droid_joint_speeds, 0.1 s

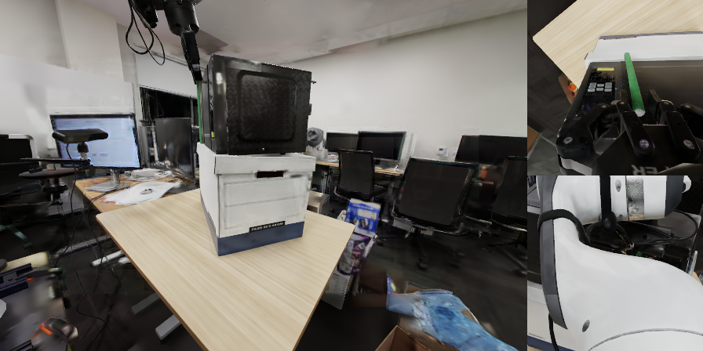R joints -12 -21 1 -106 -5 98 22, 476 -112 531, 20 -13 -97, 54 84 0, 33. Camera 127 -601 388, 80 55 -24, 58 -82 5

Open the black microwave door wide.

[0.00, -0.02, 0.01, -0.01, -0.04, 0.02, 0.02, 1.00]
